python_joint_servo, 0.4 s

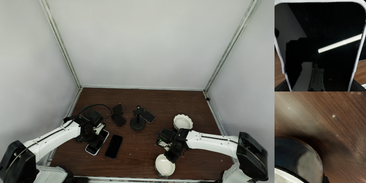R joints 57 97 59 -52 -6 12, 138 -152 48, -8 5 -100, 71 -70 -9, 5. L joints -29 77 51 -60 2 -5, 195 288 90, 4 -6 -100, -41 -91 4, 75. Camera -124 49 876, 69 0 -72, 3 -100 2
right.servo_j([1.000, 1.690, 1.034, -0.914, -0.101, 0.202])
right.gripper.move(0.005)
left.servo_j([-0.501, 1.347, 0.894, -1.049, 0.031, -0.080])
left.gripper.move(0.075)

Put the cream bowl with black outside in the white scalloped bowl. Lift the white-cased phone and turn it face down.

right.servo_j([0.970, 1.625, 1.232, -1.173, -0.100, 0.170])
right.gripper.move(0.000)
left.servo_j([-0.535, 1.191, 0.891, -0.971, 0.174, 0.019])
left.gripper.move(0.057)
